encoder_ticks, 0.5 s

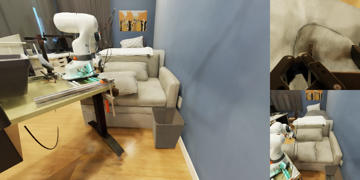R joints 55 86 -3 -64 18 178 77, 493 615 562, 30 37 -88, 55 69 47, 67. Camera -335 -829 991, 67 63 -40, 68 -73 0
2678,3024,2011,1325,2256,4069,2926,67

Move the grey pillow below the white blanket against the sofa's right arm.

2738,3049,1985,1379,2254,4007,2953,66
